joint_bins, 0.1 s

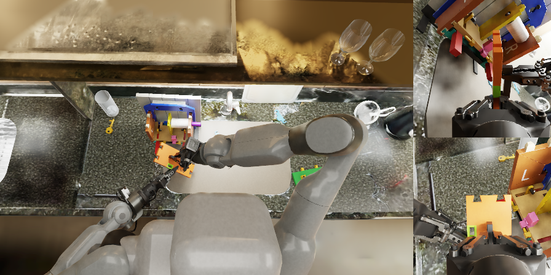R joints 66 72 -107 123 119 -12 5, 342 112 136, 13 55 -83, 96 -28 -3, 10. L joints -68 36 148 -133 -88 7 2, 311 106 104, 71 -63 -31, -13 -55 82, 12. Camera 50 -5 1217, 33 -1 -94, 1 -100 1

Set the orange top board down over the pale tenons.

128 128 128 128 128 128 128 68 128 128 128 128 128 128 128 0
